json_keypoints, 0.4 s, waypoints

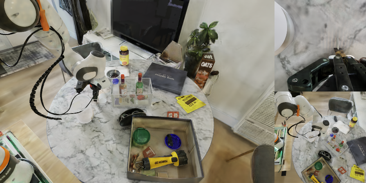R 506 129 18, -14 15 -98, 73 68 0, 2. Camera 133 -465 742, 59 41 -70, 59 -81 3
{"arm": {"points": [522.8, 110.9, 135.6, 498.2, 121.2, 18.1, 514.6, 136.5, 18.1]}}

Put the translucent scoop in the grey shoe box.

{"arm": {"points": [521.6, 110.4, 196.5, 497.1, 121.6, 79.1, 512.1, 135.6, 79.1]}}
